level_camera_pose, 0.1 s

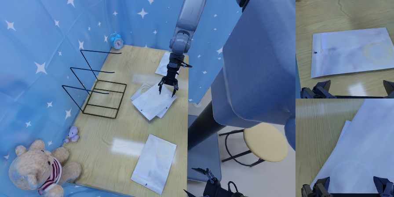R 113 712 437, -13 90 -41, -96 -1 29, 75. L 173 662 -9, -60 71 36, 51 0 86, 89. Camera 764, 0 87 50, 100 0 0
R528678359487590459404499529075 L543665248440571536551500586089

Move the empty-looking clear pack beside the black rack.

R527678358488590459404500529068
